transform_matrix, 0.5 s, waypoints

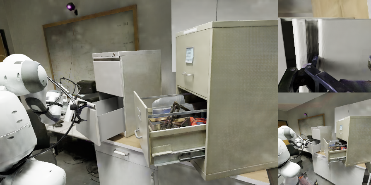R 510 310 274, 85 -24 -47, -46 13 -88, 83. Camera -174 -568 662, 81 54 -24, 54 -84 -6
matrix: -0.271 -0.455 0.848 0.510 -0.963 0.127 -0.240 0.310 0.001 -0.881 -0.473 0.274; gripper: 0.083

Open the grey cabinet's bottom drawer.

matrix: -0.269 -0.490 0.829 0.465 -0.963 0.112 -0.246 0.319 0.028 -0.864 -0.502 0.243
